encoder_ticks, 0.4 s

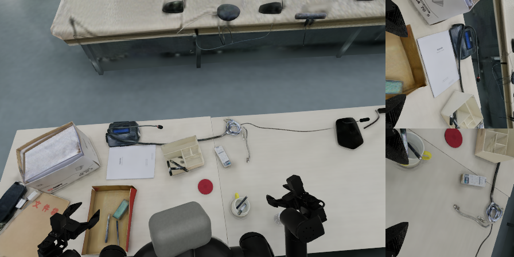R joints 26 -26 -44 -145 33 71 97, 272 -442 234, 51 22 -83, 40 -92 0, 92. L joints 32 9 59 -140 1 44 -76, 277 441 232, 75 -32 -57, -40 -92 -2, 92. Camera 58 -49 1323, 48 -2 -88, -8 -100 -2
2347,1756,1543,393,2419,2851,3156,92,2415,2150,2724,457,2058,2550,1179,92

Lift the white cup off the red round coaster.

2368,1772,1558,384,2400,2842,3105,92,2415,2150,2724,457,2058,2550,1179,92
